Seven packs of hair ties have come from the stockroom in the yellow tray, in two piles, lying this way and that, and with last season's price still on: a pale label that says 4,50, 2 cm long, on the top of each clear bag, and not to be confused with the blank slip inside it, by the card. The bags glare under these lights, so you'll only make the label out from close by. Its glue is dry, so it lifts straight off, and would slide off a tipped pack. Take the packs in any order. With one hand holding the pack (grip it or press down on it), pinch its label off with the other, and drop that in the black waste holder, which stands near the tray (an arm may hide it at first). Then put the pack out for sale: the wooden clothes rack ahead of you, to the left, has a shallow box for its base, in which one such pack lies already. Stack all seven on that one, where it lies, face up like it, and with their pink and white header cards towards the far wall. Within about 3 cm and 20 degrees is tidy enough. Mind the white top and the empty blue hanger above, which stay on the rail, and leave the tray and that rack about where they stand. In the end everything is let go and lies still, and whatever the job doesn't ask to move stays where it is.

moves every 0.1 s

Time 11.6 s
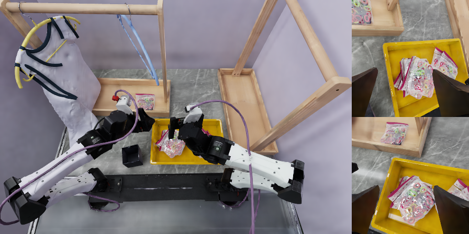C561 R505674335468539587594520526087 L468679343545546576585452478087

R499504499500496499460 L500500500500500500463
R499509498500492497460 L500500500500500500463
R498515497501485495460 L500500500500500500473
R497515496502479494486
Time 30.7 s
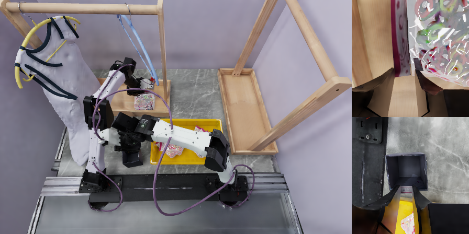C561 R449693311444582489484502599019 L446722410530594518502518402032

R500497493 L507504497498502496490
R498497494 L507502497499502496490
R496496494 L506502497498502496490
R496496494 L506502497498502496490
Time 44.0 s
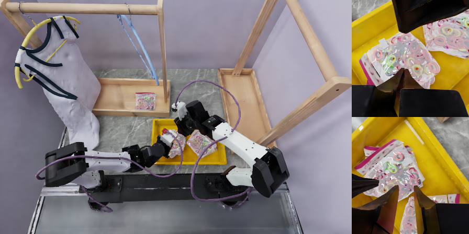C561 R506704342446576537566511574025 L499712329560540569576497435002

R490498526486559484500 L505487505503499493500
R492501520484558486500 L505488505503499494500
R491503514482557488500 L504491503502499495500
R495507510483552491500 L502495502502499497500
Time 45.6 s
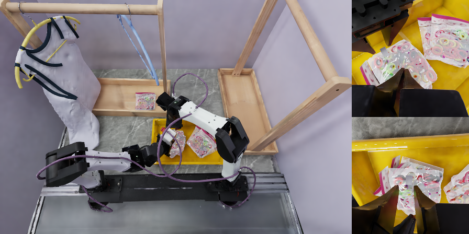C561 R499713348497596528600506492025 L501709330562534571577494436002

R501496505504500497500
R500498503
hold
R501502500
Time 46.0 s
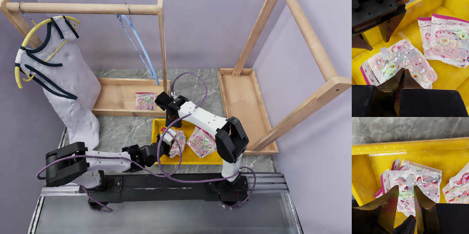C561 R499712349499595531600504492025 L501709330562534571577495436002

hold
hold
hold
hold
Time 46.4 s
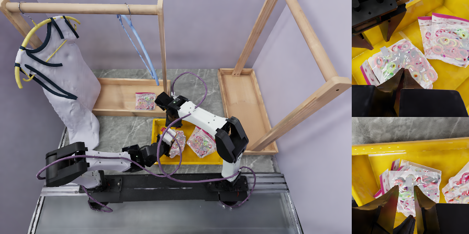C561 R499712349499595531600504492025 L500709330562534571577495436002

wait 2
R500506496498500500500 L500504499499501502500
R500511494497500499500 L499509499498501503500
R500514493496500498500 L499512498498501504500
R500514493496500498500 L500510499498501503500
R501514493496500498500 L500512499498501503500
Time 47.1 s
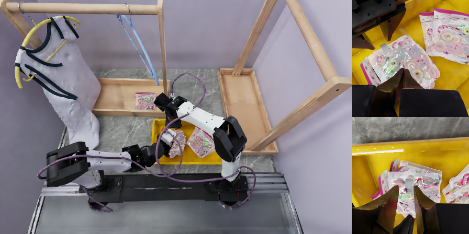C561 R499714348501596529600502493025 L500711330561537571577497436002

R502513494496501499500 L500512499498501503500
R502514494496501498500 L501512499498501503500
R502516494495501498500 L501513499498501503500
R502516494495501498500 L501512499498501503500
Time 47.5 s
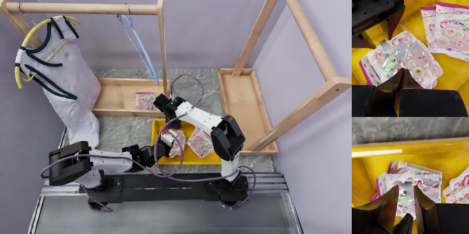C561 R499717348502596527600499493025 L499714330560539570577498436002

R502512494496501499500 L501509499
R502508494497501500500 L501505499
R501505495 L502503499
R501505495 L502503499
R501505495 L502503499
R501505495 L502503499
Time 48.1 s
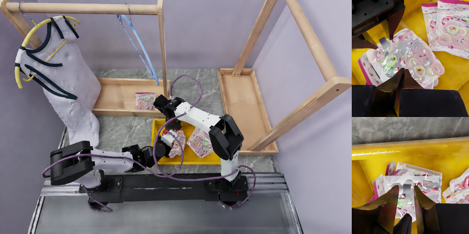C561 R499718348504596526600498493025 L499715330559540570577499436002

R501504495 L502502499
R501503496 L502502499
R500502496
R500502497
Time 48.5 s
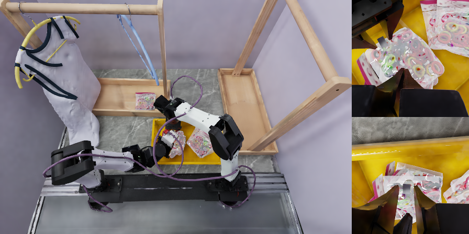C561 R499719347503597526600499492025 L499716329559541569576499435002

R500501497 L501498501
R500501498 L501498501
L501498501
L501498501
L501498501
L501498501
R501499500500500500481 L501496501501500498500
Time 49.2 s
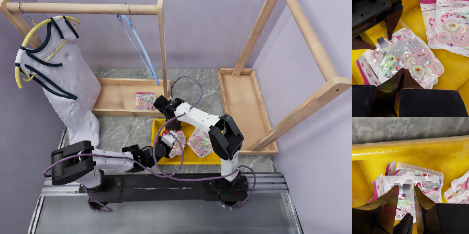C561 R499719347503597525600499492022 L499716329560541569576499435002

R501498500501500501481 L502494500
R500498501501500501486 L502494500
R500498501 L502494500
R499498502 L502494501
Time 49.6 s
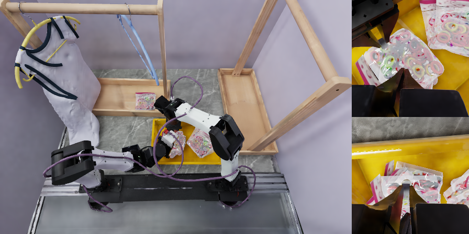C561 R499719347503597526600499492010 L499716329560541569576499435002

R499498502 L502494501
R499498502 L502494501
R499498502 L502494501
R499498502 L502494500
R500498501 L502495500
R500498501 L502495501
R500498501 L501495501
R500498501 L502495501
L501495500
L501497500
L501498500
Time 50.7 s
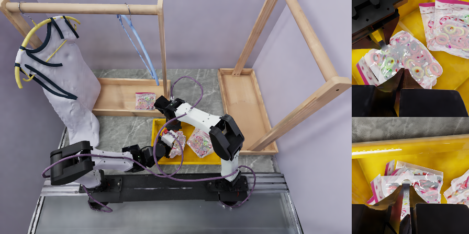C561 R499719347503597525600499492010 L500715329560540569576498435002

hold
hold
hold
hold
R498486502503500503490
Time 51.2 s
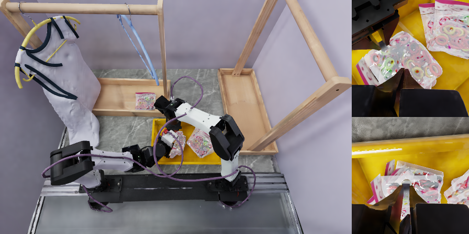C561 R499719347502597525600500492010 L500715329560540569576498435002

R497474503506500506490
R514461503506500505490
R532451504505500502490
R556457503501500498490 L500496501500500498500
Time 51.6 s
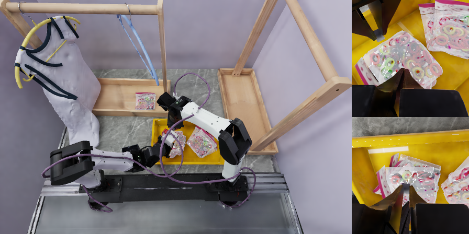C561 R502709347496595529599507491010 L500715329560540569576498435002

R574468503498500494490 L500492501501500497500
R573481500496498492490 L501479501502500493500
R564488495495496491490 L501467500503500490500
R542493494496494493490 L496467498497494494500
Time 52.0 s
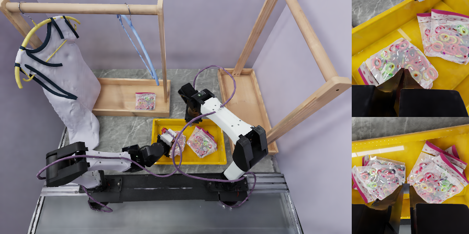C561 R523701348501596527599503487010 L500708329563534570576494435002

R526496495498494495490 L492473496491487500500
R513498497499495496490 L485493495481479510500
R508499499500496497490 L478514492472473519500
R506499501500497498490 L467534491466470526500
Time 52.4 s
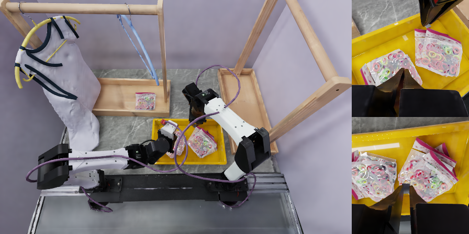C561 R526701346501597525600501491010 L503695329553542574584483449002

R505499501 L458549489462468532500
R505499501 L452557486462470534500
R505499501 L448554484463472534500
R505498502 L448544484468477529500
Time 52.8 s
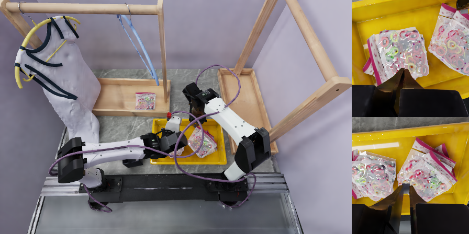C561 R526701346501597525600501492010 L499704328523572565597491476002

R504499501 L453535484473481524500
R503498501 L462526484481487518500
R501499501 L471520486487492513500
R501499501 L478516489491495510500
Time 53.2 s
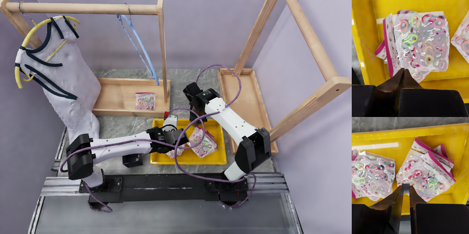C561 R527700347501597525600501493010 L492708326507583555599500488002

R501499502 L482513492493497508500
L484512494494497508500
L485511495495498508500
L486511496496498507500
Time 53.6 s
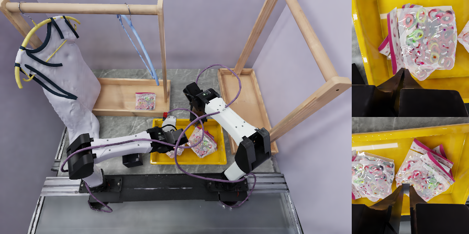C561 R527700347502597525600500493010 L490710325503585553599503489002

L490508497497499506500
L494504499498499503500
L497501500
hold
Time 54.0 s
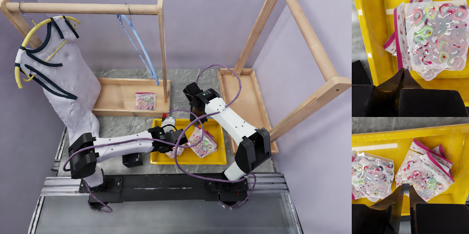C561 R527700347502597525600500493010 L487712324499586550599507491002

L502499500
L503499500
L503499501
L502499500
hold
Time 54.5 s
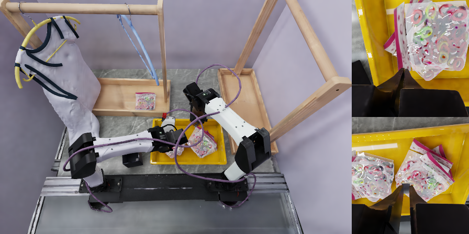C561 R527700347502597525600500493010 L487711324499586550599506491002

hold
hold
L502502498500498500540
L503503496500496501540
L503504494499495502538
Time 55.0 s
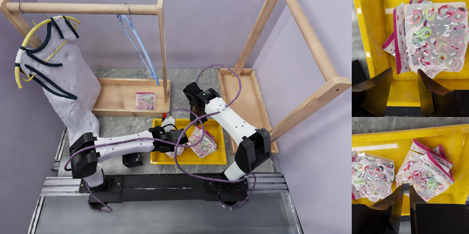C561 R527700347502597526600500493010 L488712324498586550600506493042

L500506495499496503510
L497506496499498504506
L496504497500499503500
L496502498
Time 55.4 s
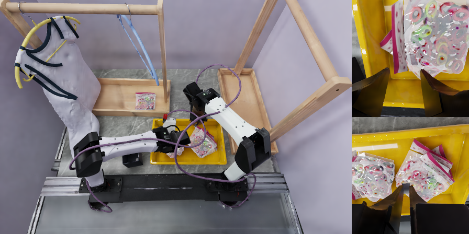C561 R527700347502597525600500493010 L489714324496587549600507496049

L497500499
L497500499
L497500499
L497500499
L497500499
L497500499
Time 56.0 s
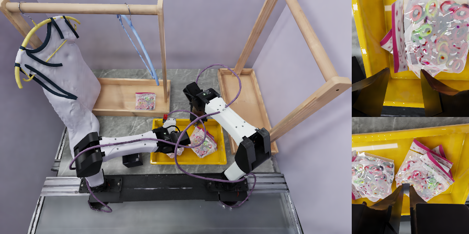C561 R527700347502597525600500493010 L489714323495587549600508496049

L498500500
L498500501
L498500502
L499500502
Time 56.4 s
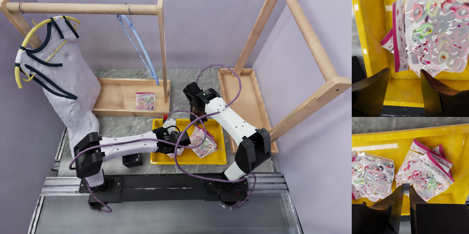C561 R527700347502597525600500493010 L488714323495587549600509495049

hold
hold
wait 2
L499506499499500502500
L498511498498500504500
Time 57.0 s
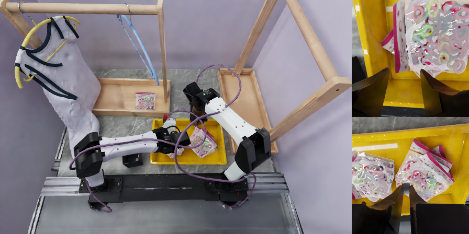C561 R527700347502597525600500493010 L488714323494587550599509496049

L497514498498500505500
L498511498498500504500
L498508498499500503500
L499507499499500502500
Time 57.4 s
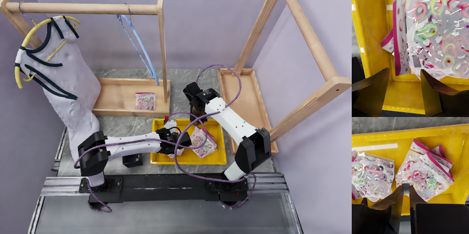C561 R527700347502597525600500493010 L487717323491587548599513495049

L498509499499500503500
L498511498498500504500
L498511498498500504500
L499507498
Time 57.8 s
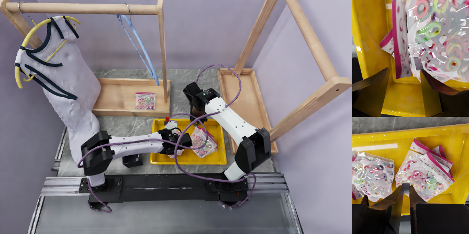C561 R527700347502597525600500493010 L487720323488587547599517495049

L500503499
hold
hold
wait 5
L501500500500500499471
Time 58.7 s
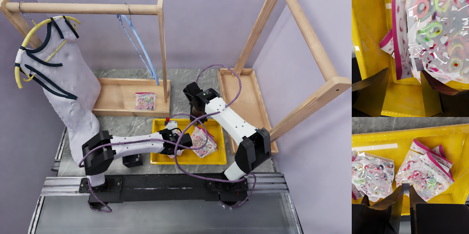C561 R527700347502597525600500493010 L487720323487587547598517495046

L501500499500500499471
L501500499500500500478
L500501499500500500488
L500500499500500500488
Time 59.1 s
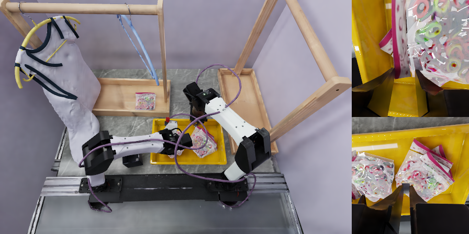C561 R527700347502597525600500493010 L487720323487587547598517495032

L501500500500500500488
L500500500
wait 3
L502489500501500496490
L504477501503500492490
L492459509503506493490
L480441516502511494490
R495498498501500500490 L461437528502518496490
R491497495 L445444538501522499490
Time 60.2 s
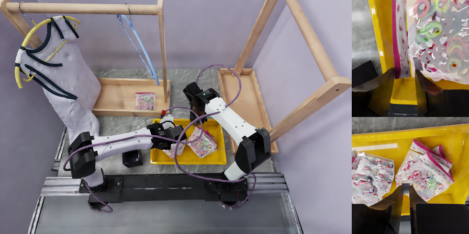C561 R527700347502597525600500493010 L482706328496586550599511488032

R474490488504499499490 L435460542500528502490
R458484480507498499490 L433476541499532505490
R441478472511496499490 L438486541499537505490
R435476469513497499490 L445488543500541504490
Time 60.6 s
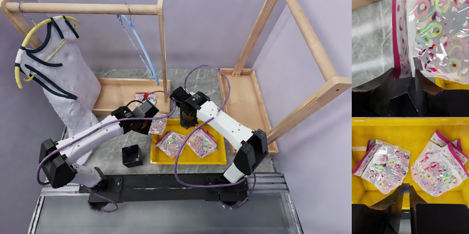C561 R512695340499595532600500502010 L459696343502587549594515470032

R434478468515498499490 L450489547502544502490
R435482469517500499490 L454489550503546500490
R436487470518500499490 L462491555504548499490
R436490471519500500490 L469490561505550498490
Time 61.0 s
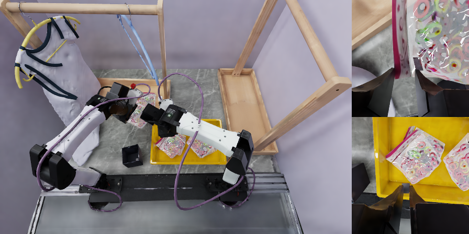C561 R488690328495590544599499512010 L439695358513589543581516443032

R435494473520500501490 L486493572506551497490
R434497474520500501490 L496497578506551496490
R435501474520500502490 L511504576506550496490
R435504475519500502490 L521508573505548496490
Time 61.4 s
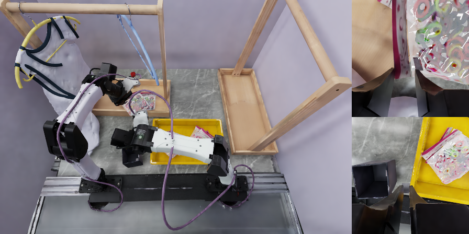C561 R464690318490581557598499519010 L435697383528589535552517416032

R446505479517501502490 L531513568504545495490
R454503483515501502490 L536517565504543495490
R473501492512502501490 L535527553502538494490
R486497498510503501490 L533535542501535495490
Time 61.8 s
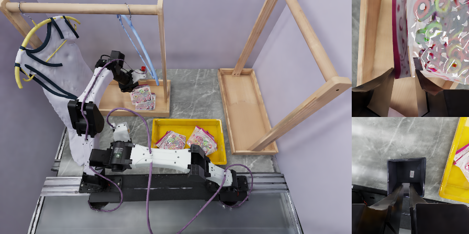C561 R448694311486575565598499522010 L443705407538589526520519404032

R499495502507503500490 L527536520499528495490
R502493504506503500490 L520531507499522494490
R503495503505503500490 L516520495498515494490
R502496502505502500490 L514509496499511493490
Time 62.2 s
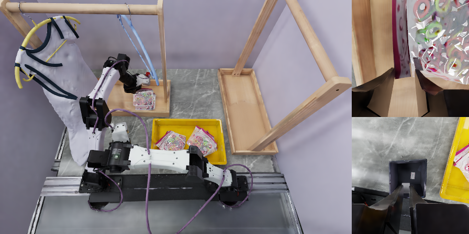C561 R447693311487574566598499520010 L445716411541590517504517401032

R502498502504502500490 L513505497499508493490
R502499501504502500490 L512505496499506493490
R502499501504501499490 L512502497499505493490
L512497498500504493490
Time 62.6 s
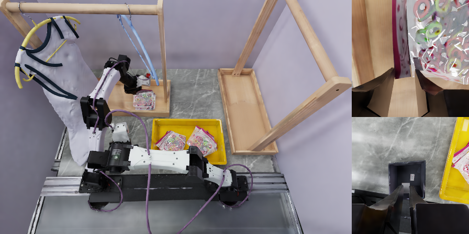C561 R448692312488572569598498519010 L445718411541590515501515401032

L512497498500504493490
L512497498500504493490
L511497498500504493490
L509498498500503494490
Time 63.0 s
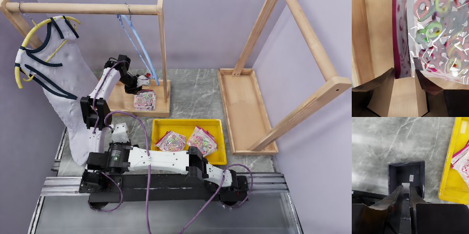C561 R448692312488571570598497519010 L447717410545588514500515401032

L506498499500502496490
L503500499
L500500500
hold
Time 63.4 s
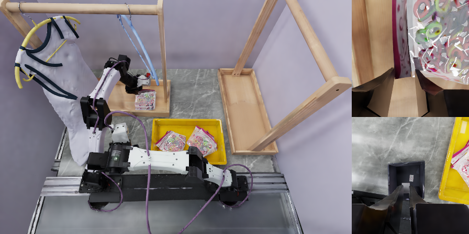C561 R448692312488571570598497519010 L449717410548587513498515401032

hold
L498501500
hold
hold
hold
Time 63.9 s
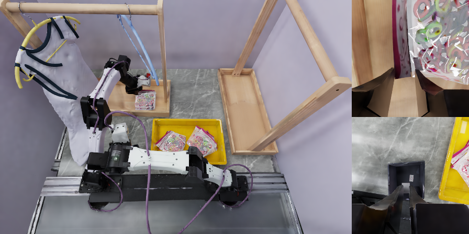C561 R448692312488571570598497519010 L449717410548587512498515401032

hold
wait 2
R500501500499500500516 L499499500500500501519
R500501500499500500516 L499499500500500501519
R500501500499500500515 L499499500500500501516
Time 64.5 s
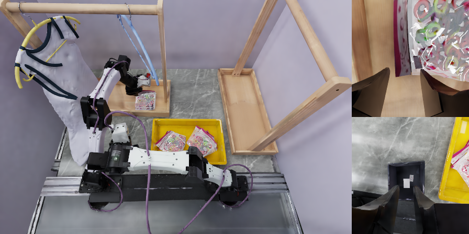C561 R448692312488571570598497519024 L449717410548587512498515401049

hold
hold
hold
hold
hold
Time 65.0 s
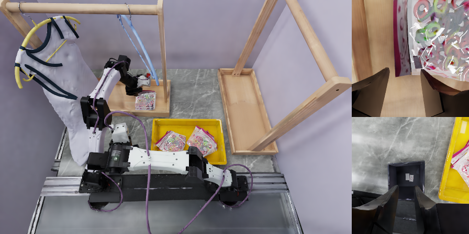C561 R448692312488571570598497519025 L449718410548587512498515401050

hold
R509494501 L499493501502500500500
R518486505 L500488502503500500500
R538476512499498502500 L500471501502498497500
